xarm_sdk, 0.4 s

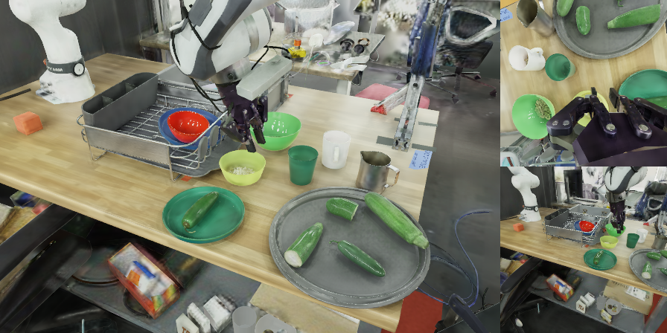R 649 52 149, -14 -27 -95, -46 87 -18, 30. Camera -47 369 602, 76 -33 -56, -40 -92 0
arm.set_servo_cartesian([648.5, 51.6, 148.9, -169.2, -14.3, -155.1])
arm.set_gripper_position(294)

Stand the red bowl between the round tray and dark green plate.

arm.set_servo_cartesian([735.0, 153.3, 189.8, -166.0, 8.7, -159.5])
arm.set_gripper_position(289)
